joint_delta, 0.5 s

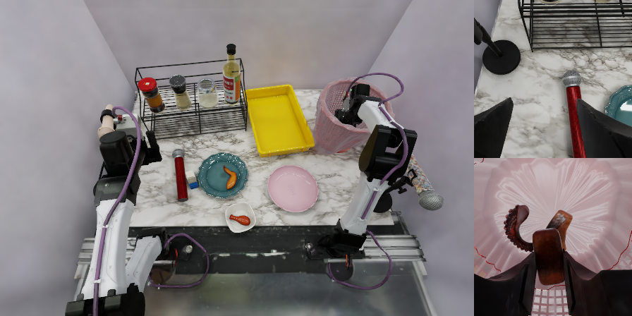R joints -13 123 100 -46 0 -1, 455 -403 52, 34 -6 -94, -20 -98 -1, 32. L joints 7 46 47 -27 0 0, 285 343 230, 89 11 -44, 13 -99 0, 72. Camera -113 44 852, 49 -1 -87, -1 -100 0

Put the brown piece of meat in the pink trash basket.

R500504503506508505468 L500500500500500500501
